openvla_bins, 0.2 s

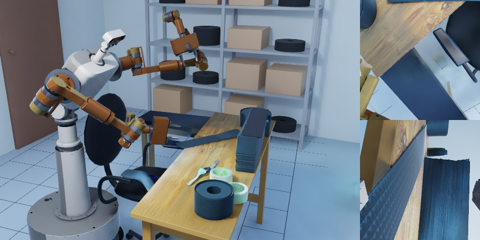R -15 69 2202, 95 8 31, 18 -94 -31, 69. L 60 -346 2265, 29 93 24, -85 36 -38, 84. Camera 875, 0 -94 -34

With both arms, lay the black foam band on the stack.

129 136 130 131 137 123 178 128 128 128 128 128 128 254
